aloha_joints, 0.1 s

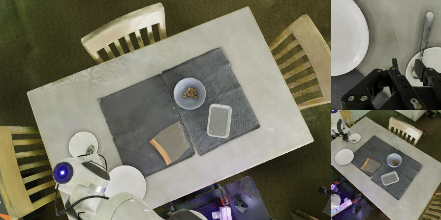R joints 20 29 16 -112 -10 142 86, 505 367 95, 0 3 -100, 71 71 2, 35. Camera 451 32 1294, 13 -5 -99, -38 -93 0
[0.354, 0.513, 0.281, -1.951, -0.181, 2.471, 1.503, 0.39]

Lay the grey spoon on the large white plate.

[0.459, 0.673, 0.247, -1.714, -0.222, 2.376, 1.588, 0.39]
